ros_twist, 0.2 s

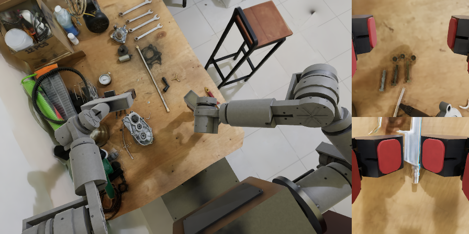R 400 -179 25, 4 -13 -99, -96 -29 0, 3. L 679 139 85, 41 -16 -90, -34 -94 1, 106. Camera 292 40 1056, 15 -9 -98, -49 -87 1

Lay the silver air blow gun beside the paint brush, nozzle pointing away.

right_twist: {linear: {x: 0.000, y: -0.001, z: -0.048}, angular: {x: 0.00, y: 0.00, z: 0.00}}
right_gripper: {position: 0.000}
left_twist: {linear: {x: 0.000, y: 0.000, z: 0.000}, angular: {x: 0.00, y: 0.00, z: 0.00}}
left_gripper: {position: 0.106}
